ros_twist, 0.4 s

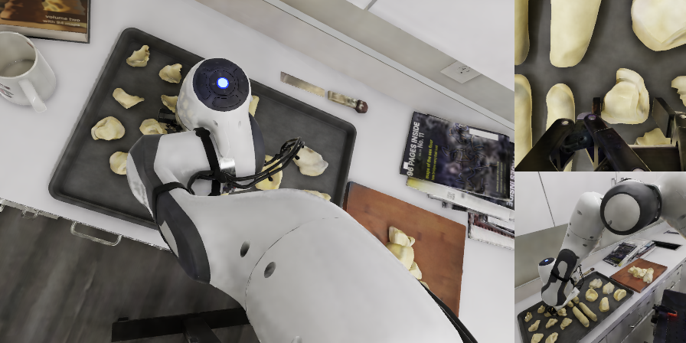R 684 100 21, 15 -3 -99, 17 99 0, 55. Camera 449 200 724, 19 -32 -93, -7 -95 32

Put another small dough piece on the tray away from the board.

twist: {linear: {x: 0.001, y: 0.001, z: 0.001}, angular: {x: 0.00, y: 0.00, z: 0.00}}
gripper: {position: 0.055}
